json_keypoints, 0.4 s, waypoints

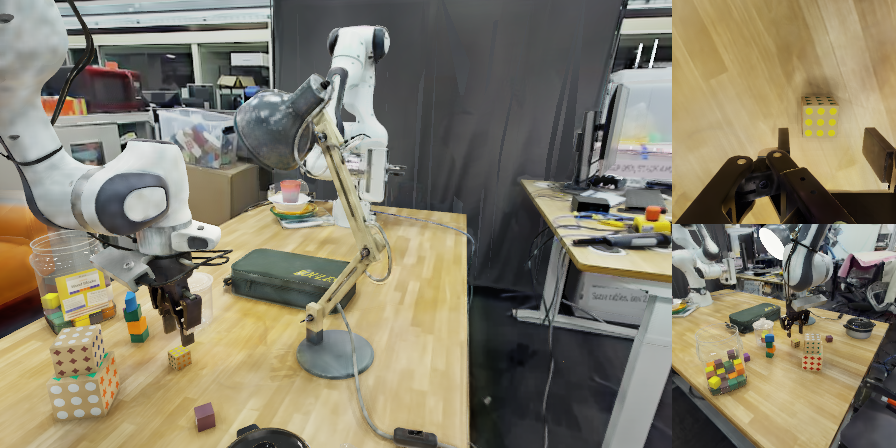R 552 76 64, -1 -1 -100, 18 98 -2, 57. Camera 145 -471 479, 83 46 -31, 49 -87 2
{"arm": {"points": [553.2, 77.4, 183.7, 545.1, 38.0, 64.4, 559.1, 113.4, 63.2]}}

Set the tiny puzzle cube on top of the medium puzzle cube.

{"arm": {"points": [548.7, 74.5, 158.2, 541.3, 37.5, 38.0, 554.9, 112.7, 38.4]}}
